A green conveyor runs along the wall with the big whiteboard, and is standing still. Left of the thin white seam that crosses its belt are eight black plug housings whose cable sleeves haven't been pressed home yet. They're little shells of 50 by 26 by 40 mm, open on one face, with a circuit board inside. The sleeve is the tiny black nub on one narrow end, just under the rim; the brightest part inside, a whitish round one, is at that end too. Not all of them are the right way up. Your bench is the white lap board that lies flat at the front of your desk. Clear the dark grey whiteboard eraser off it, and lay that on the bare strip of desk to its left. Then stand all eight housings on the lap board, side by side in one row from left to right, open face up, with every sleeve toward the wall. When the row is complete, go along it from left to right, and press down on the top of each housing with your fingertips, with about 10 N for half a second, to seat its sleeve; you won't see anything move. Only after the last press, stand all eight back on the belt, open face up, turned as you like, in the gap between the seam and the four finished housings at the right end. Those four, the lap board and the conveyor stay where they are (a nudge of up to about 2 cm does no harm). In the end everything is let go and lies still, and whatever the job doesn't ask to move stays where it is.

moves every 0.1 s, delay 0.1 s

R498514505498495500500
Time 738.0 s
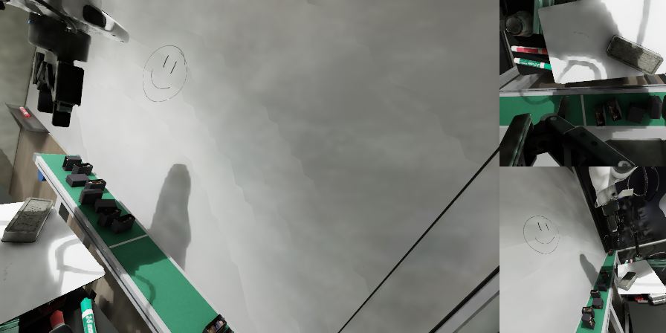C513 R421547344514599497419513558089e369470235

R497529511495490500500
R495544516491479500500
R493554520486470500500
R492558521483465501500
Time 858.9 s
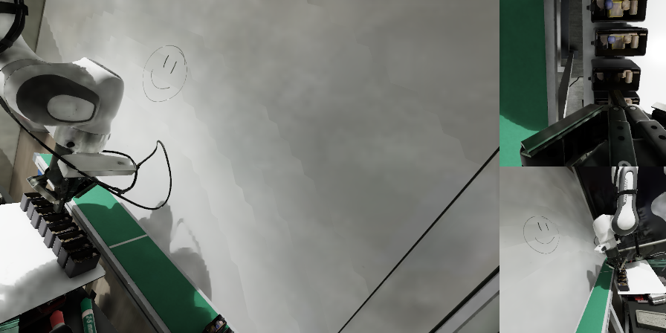C513 R424603360498600498454498411000e403452287

R506506492
R501507492
R500508491499499499500
R499507490
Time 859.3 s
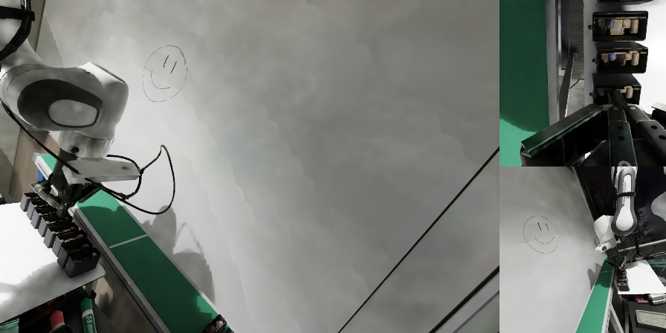C513 R427604358498600498454497411000e404452287

R499507490
R499506491
R498507489499499499500
R498510486
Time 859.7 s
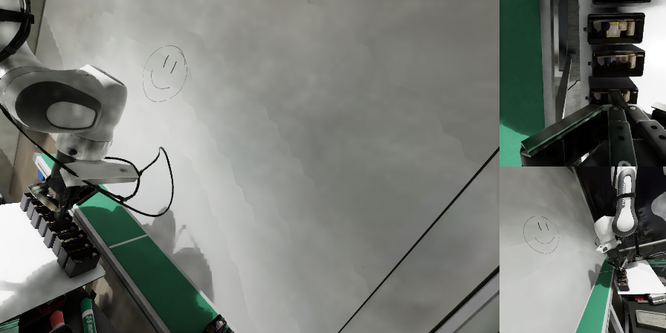C513 R427605357499600497454497411000e404452288

R497512484497499499500
R497514481497499499500
R497514481497499499500
R497514481497499499500
R497514481497499499500
R497514481497499499500
R496514481497499499500
R496514481497499499500
R496514481497499499500
R496514481497499499500
R498504489499499499500
R500494497501499499500
R506489494
R511483490
R521486483
R528490477
R523498481
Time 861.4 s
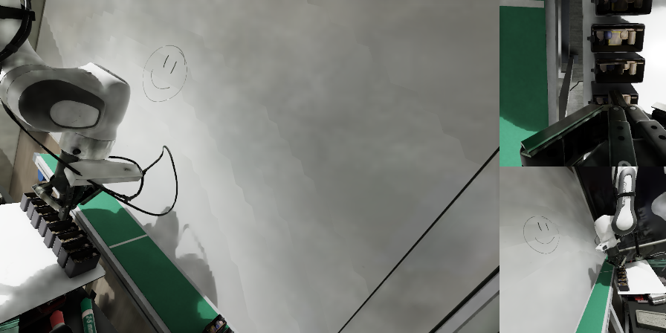C513 R430603357499600498454498411000e404452285

R514505488501499500500
R504507491
R499507492500499499500
R497508491499499499500
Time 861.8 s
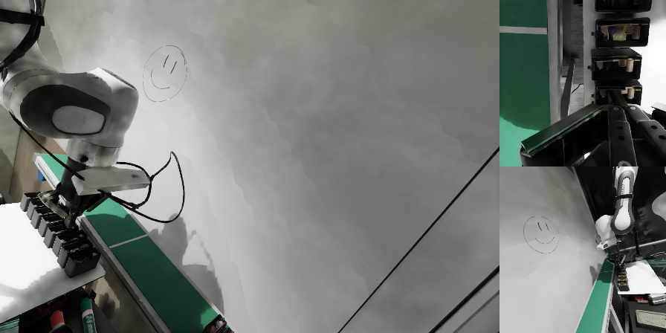C513 R436604354499600499454498411000e405452284

R496507491
R496506491499500499500
R496506491
R496507489499499499500
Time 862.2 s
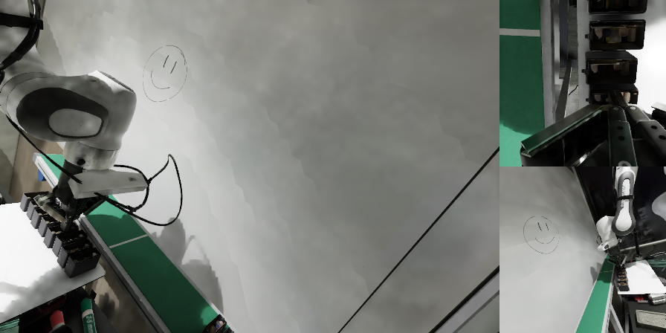C513 R435605352499600498454497411000e405452285

R495509487498499499500
R495511485
R494513483497499500500
R494513483497499500500
R494513483497499500500
R494513483497499500500
R494513483497499500500
R494513483497499500500
R494513483497499500500
R494513483497499500500
R494513483497499500500
R496503490499500500500
R498494498500500499500
R503489496
R508483494
R517486490
R525490486
R522498489501500500500
R515505494
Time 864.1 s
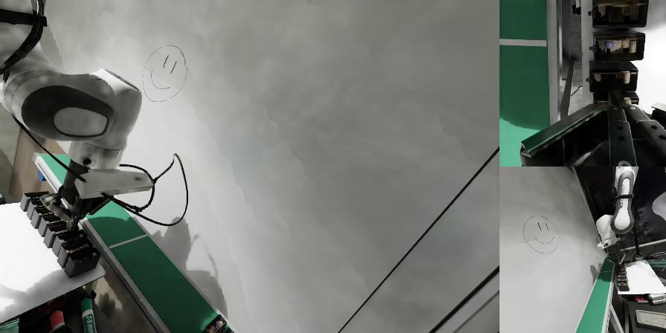C513 R439603351499600498454498411000e406452283

R507506496
R502507496
R500507496499499499500
R498507495
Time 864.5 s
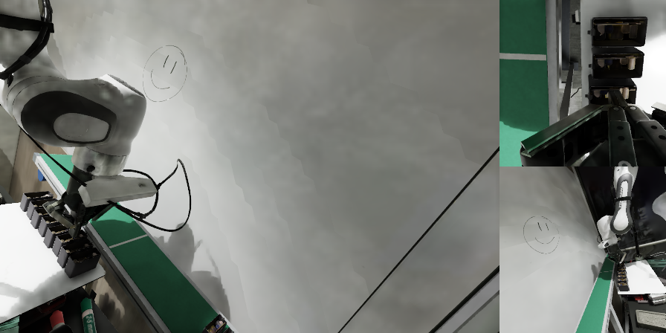C513 R442604350499600498454498411000e407452283

R497506494499499499500
R497506493
R496507491498499500500
R495509489
R494511487497499500500
R494513484497499500500
R494513484497499500500
R494513484497499500500
R494513485497499500500
R494513485497499500500
R494513484497499500500
R494513485497499500500
R493513485497499500500
R494513484497499500500
R496503492498499500500
R499494500500500499500
R503489497
R508483494
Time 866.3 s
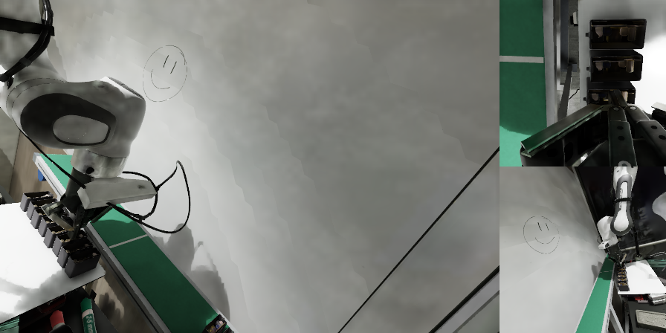C513 R442605349499600498454497411000e407452284

R517486487
R524490481
R520498485501500500500
R514504491
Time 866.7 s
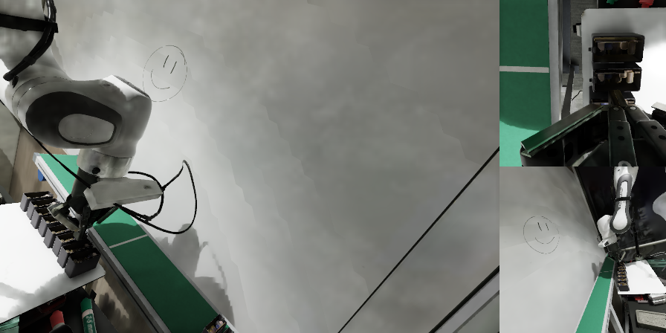C513 R447603347499600498454498411000e407452282

R506506495
R501506496
R498507495499499499500
R497507494
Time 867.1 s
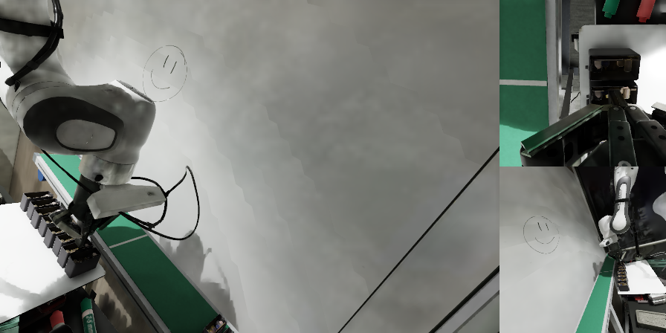C513 R449604345499600498454498411000e408452282

R496506494499499500500
R495506493
R495507492499499500500
R494509490498500500500
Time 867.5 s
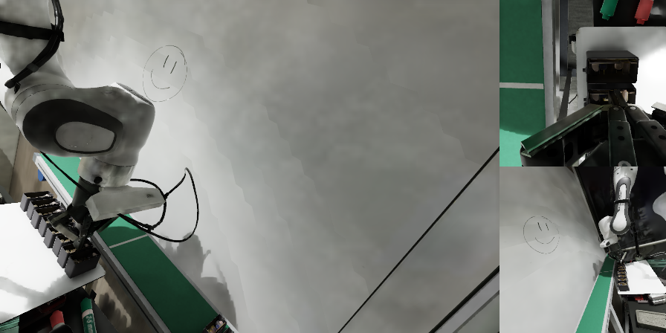C513 R449605345499600497454497411000e408452283

R493510488
R492512485497500500500
R492512486
R492512486
R492512486
R492512486
R492512486
R492512486
R492512486
R492512486
R495503493499500500500
R498494501501500500500
R503489498
R508483496
R516486490
R523491485
R520499488
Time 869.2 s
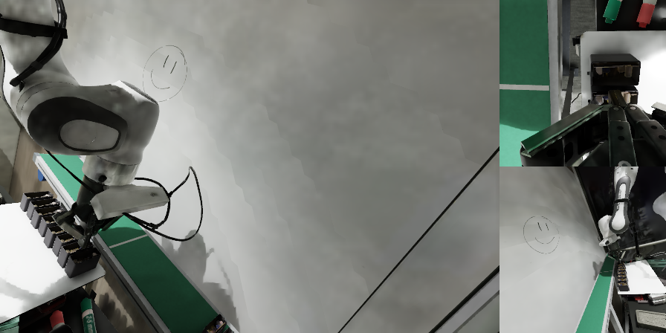C513 R452603345499600499454498411000e408452282

R513505493500499499500
R506507495
R501508496499499499500
R499507495
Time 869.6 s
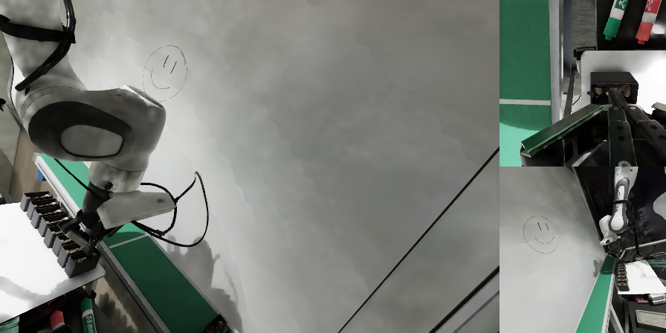C513 R456604342499600499454498411000e409452282

R498507494499500500500
R497506494499500500500
R496506493
R495507492499500500500
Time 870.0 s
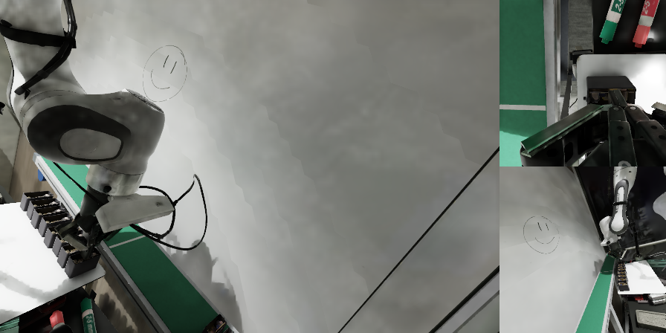C513 R456605341499600497454497411000e409453284

R494509489498500500500
R493511487
R492513484497500500500
R492513484497500500500
R492513484497500500500
R492513484497500500500
R492513484497500500500
R492513484497500500500
R492513484497500500500
R492513484497500500500
R492513484497500500500
R495503493499500500500
R499494501501500500500
R500492501500500500540
R500490501500500500540
R500491499500500500540
R498492498500500500540
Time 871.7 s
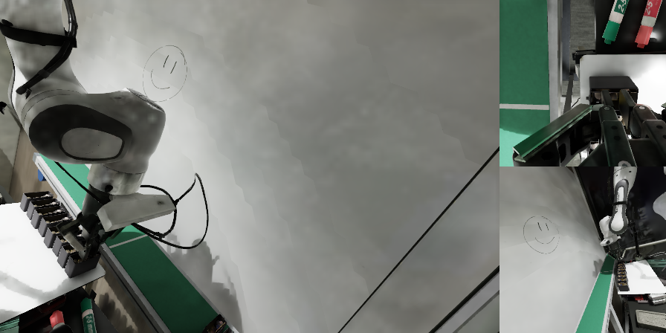C513 R457605342500600498454498411019e409453283

R497494497500500500540
R497494496499500500540
R497499496499500500534
R497504496499500500524
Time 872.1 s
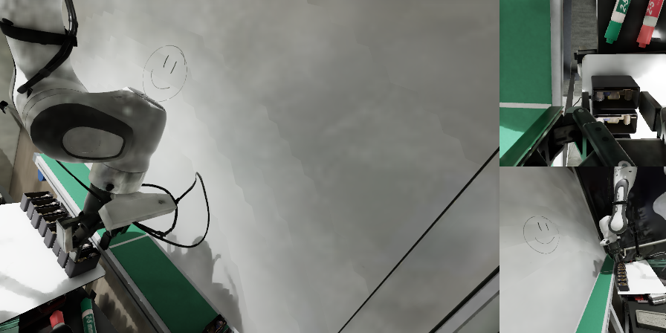C513 R457604342500600498454498411057e409453283

R498512497499500500514
R498519497500500500505
R498524498
R498526498
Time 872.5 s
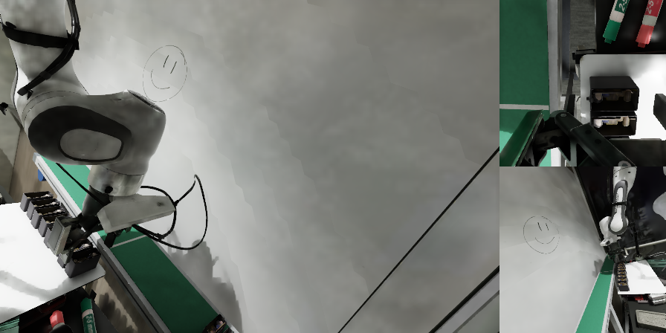C513 R456606342499600498454498411077e409453285

R499520497499499499489
R500514497499499499489
R501508499500500499493
R501504501
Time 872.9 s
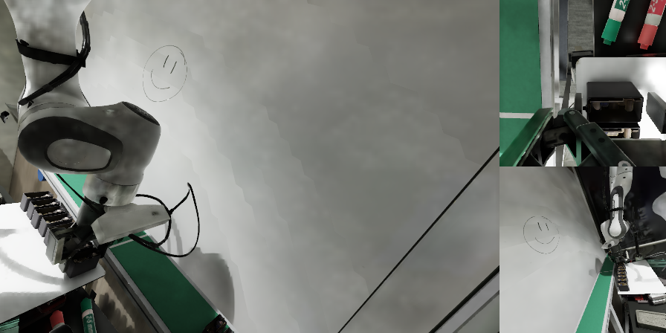C513 R456611341498600497454497411065e410454293

R501502502
R501502502
R500502501
hold
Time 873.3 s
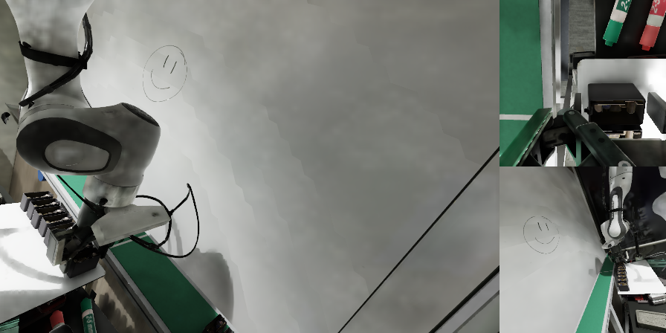C513 R456611341499600498454498411066e410454294

hold
hold
R499500500500500500460
R499499500500500500460
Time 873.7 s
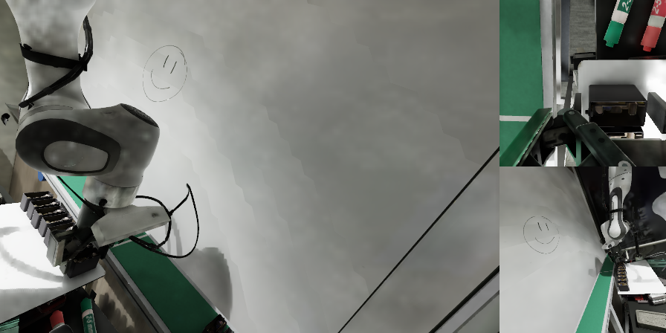C513 R456612341499600498454498411064e410454295

R499499500500500500460
R499499500500500500460
R503492497500500500460
R507485494500500500460
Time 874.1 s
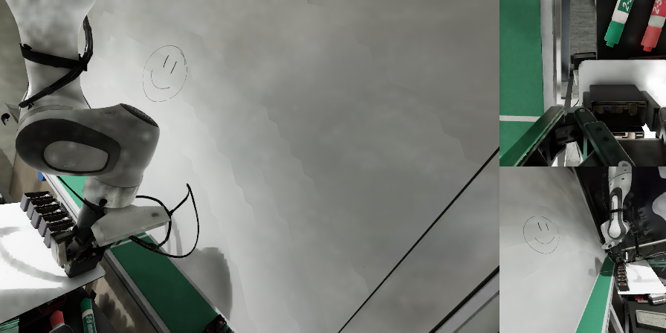C513 R456612342499600498454498411051e410454295

R527482492499500498490
R544481491498502497490
R566484491497503495490
R582488491496503494490
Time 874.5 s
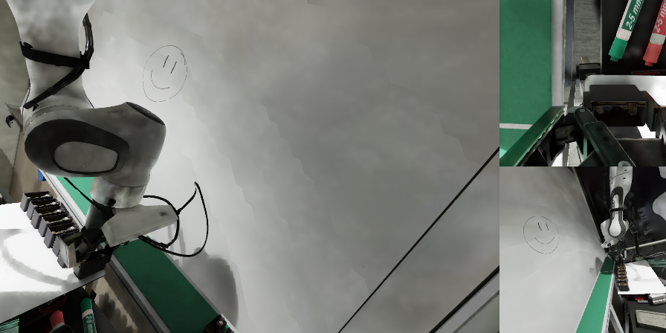C513 R463609341503600499455500411051e411454293

R592493490495502494490
R596499490495503496490
R597503491496503500490
R595505494497502504490
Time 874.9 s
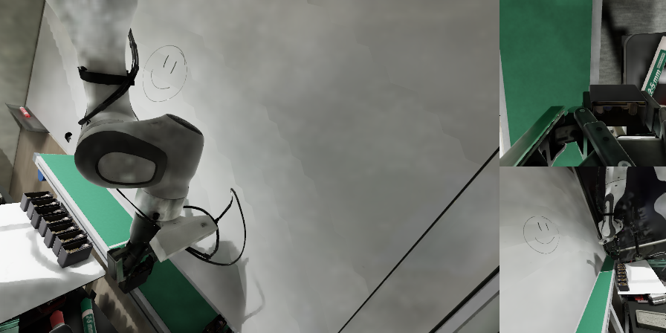C513 R488605339509600499452504413051e415457300

R590507496499501507490
R586508497501501509490
R569512499501501509490
R554516500501501507490
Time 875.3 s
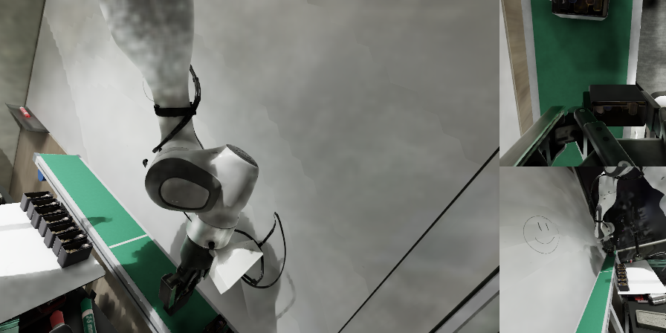C513 R513606337505600500450502414051e426464310

R533517501500500505490
R517517502500500504490
R507511502500500504490
R504504501500500503490
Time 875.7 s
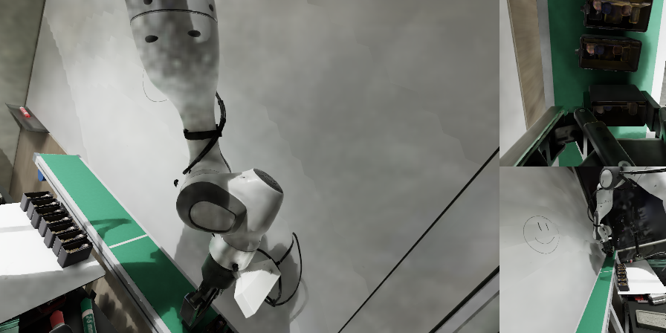C513 R523612337503600500450501414051e434471314

R504499499
R504498499
R504498499
R504498499
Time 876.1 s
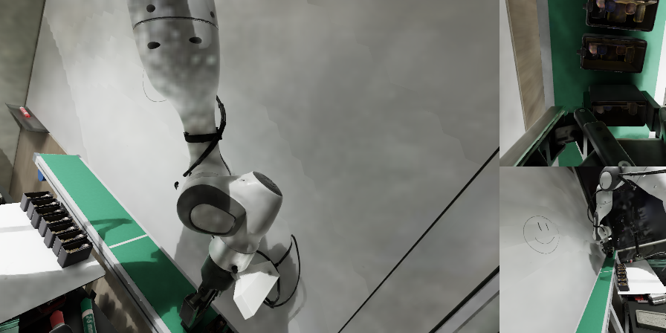C513 R523612338502600500450501414051e435472315

R504498499
R503498497
R501499497
R499499498
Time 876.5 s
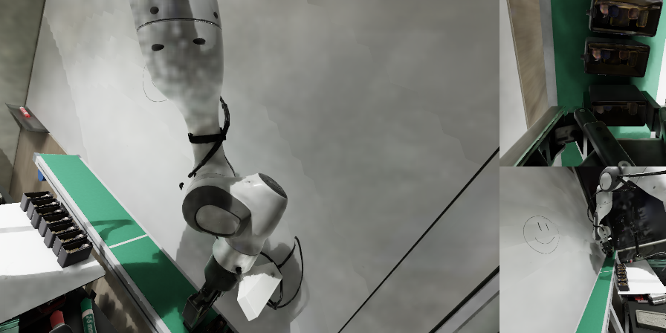C513 R525612337500600500449500414051e436472315

hold
hold
hold
hold
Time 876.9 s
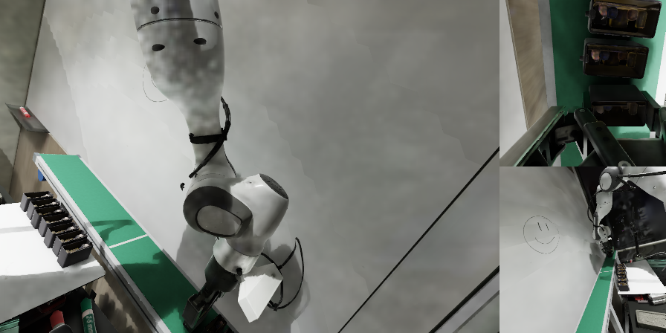C513 R524612337500600500449500414051e436472315

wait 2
R499502499
R500505499
R500505499500500500527
R500505499500500500527
R500504499500500500527
R501504499500500500518
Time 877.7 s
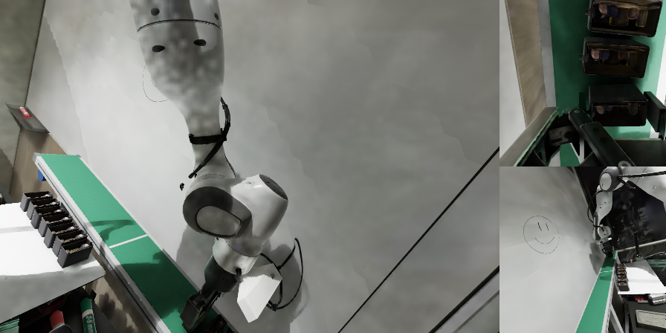C513 R524613337500600500450500414063e437472315

R501502499500500500509
hold
R501489499
R501478499
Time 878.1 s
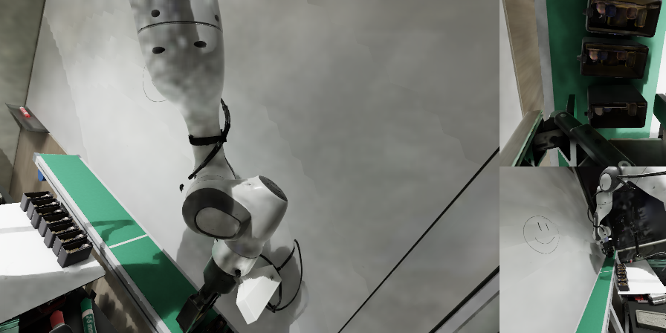C513 R524613337499600500449500414077e437472315

R493467499
R485458498
R461460499501500504500
R438465501502500506500
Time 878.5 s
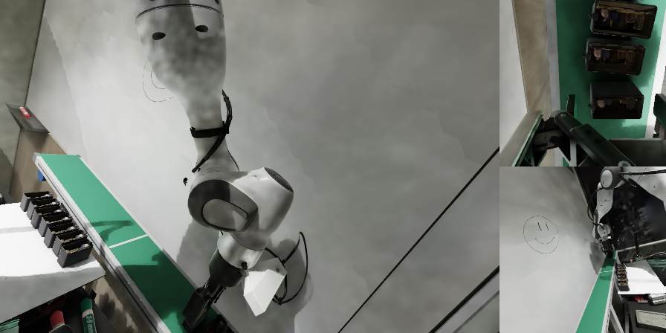C513 R524607338500600501451500413077e434469312

R416476504502500507500
R404485505502499507500
R398490506501499506500
R398492506501499503500
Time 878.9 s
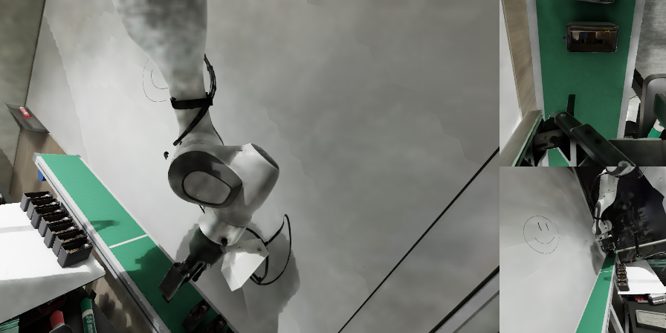C513 R505602340493600502453499412077e425461304

R400492506500499499500
R402492506500499496500
R403492506499499494500
R405493506499499492500
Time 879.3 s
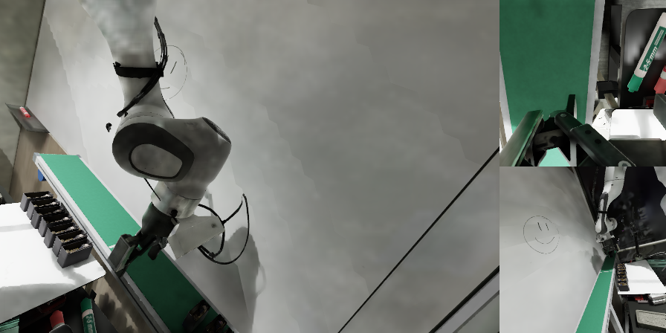C513 R478602343491600499456495410077e414455295

R416497505500500492500
R426501505501500493500
R450508502501501495500
R470514500502502496500
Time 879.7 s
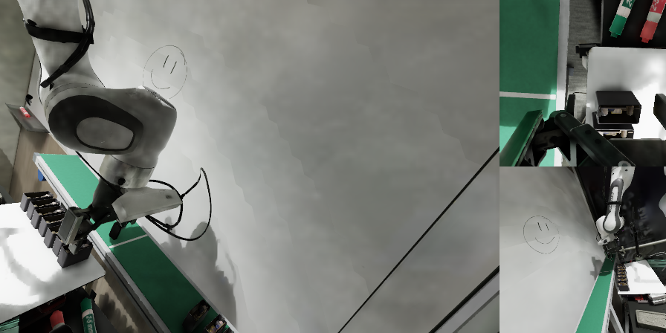C513 R454602345496600496458495409077e406452286

R486511499502502497500
R494508499501502498500
R496504501
R497502502
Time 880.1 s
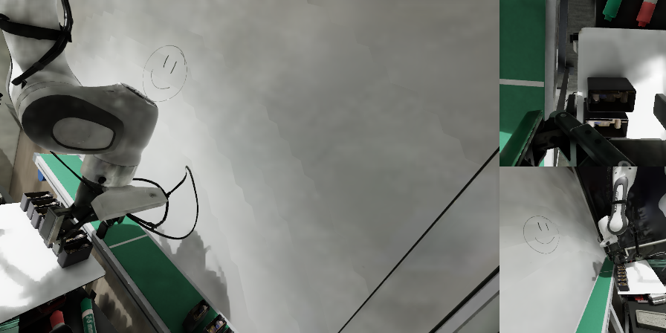C513 R450605345498600497458496409077e405452286

R497502502
R497502502
R497502501
R497502500
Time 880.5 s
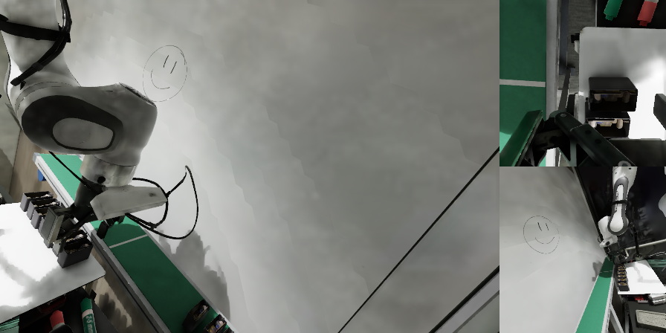C513 R449605345499600497457497410077e405452286

hold
hold
hold
hold
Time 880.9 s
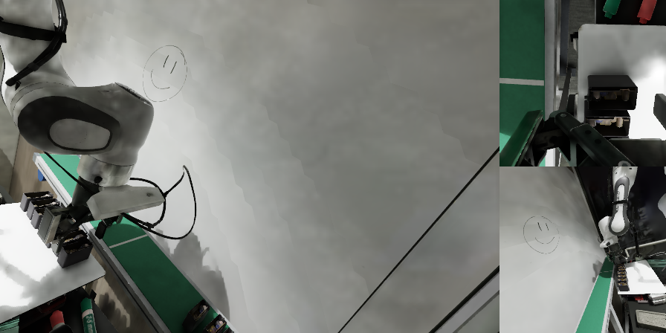C513 R449605345499600497457497410077e405452286

hold
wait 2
R500507500
R500515500500501500500
R500520500
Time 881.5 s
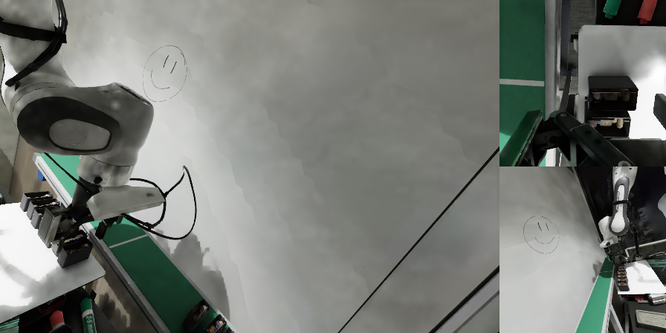C513 R449606345500600498456498410077e406452287

R500523500
R499517500500501501489
R500511501500501501489
R500505502500500501492
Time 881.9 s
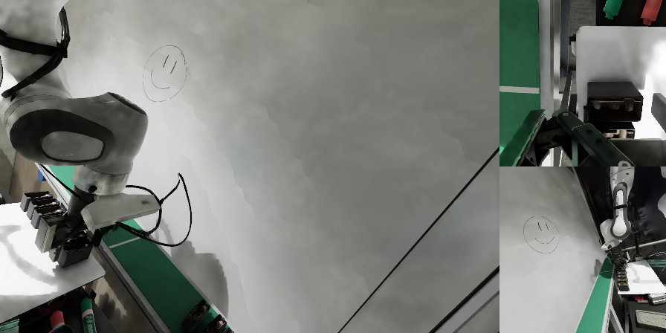C513 R449611345500600497456498410070e408453292

R501502503
R501500503
R501500503
R501500503
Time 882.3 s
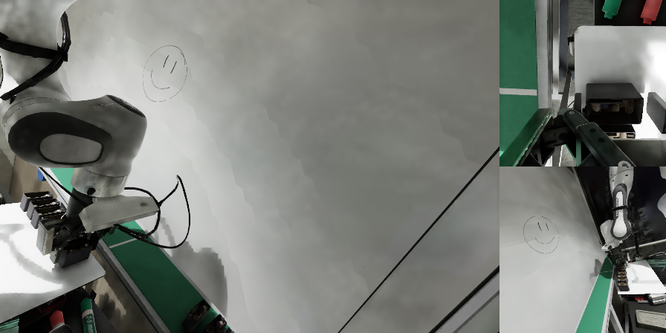C513 R449612344500600497455498411066e408454293

R501500502
hold
hold
R500501500500500500460
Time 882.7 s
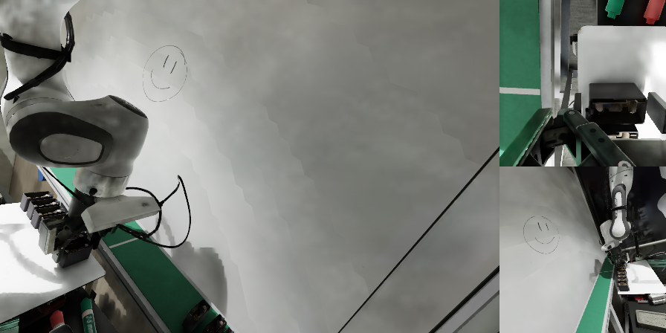C513 R449612345500600498456498410066e408454294

R500500500500500500460
R499500500500500500460
R499499500500500500460
R503492497500500500460
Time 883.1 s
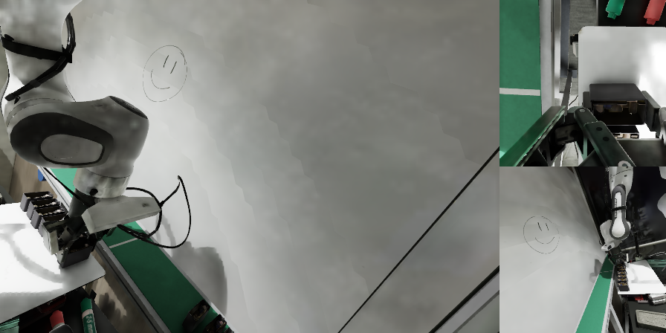C513 R449612345500600498456498410051e408454294

R507485495500500500460
R526483494499501498490
R545481492498501496490
R567484490497502494490
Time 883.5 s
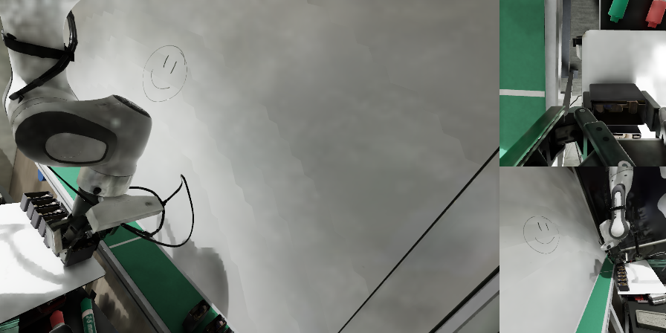C513 R452610345500600498456498410051e409454293

R581488490496503492490
R589494491496503494490
R592500492496502495490
R594504493497502499490
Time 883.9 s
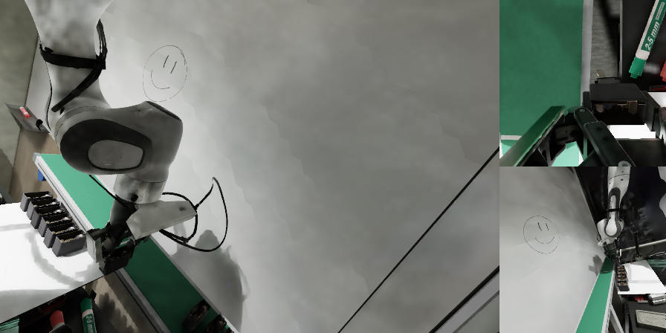C513 R474605345507600498453502412051e413455294

R593506494499502503490
R588507495500502506490
R583509497501502508490
R566513498501502507490
